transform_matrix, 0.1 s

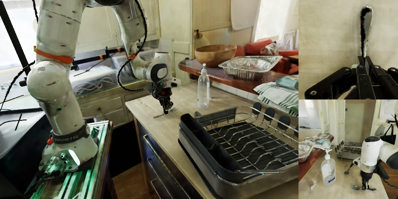R 419 272 22, -2 1 -100, -35 94 2, 8. Camera 284 -546 509, 5 90 -43, 99 -11 -11
matrix: -0.936 -0.353 -0.023 0.419 -0.353 0.936 0.008 0.272 0.019 0.015 -1.000 0.022; gripper: 0.008

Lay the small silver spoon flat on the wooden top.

matrix: -0.938 -0.346 0.000 0.419 -0.346 0.938 -0.002 0.275 0.000 -0.002 -1.000 0.014; gripper: 0.002
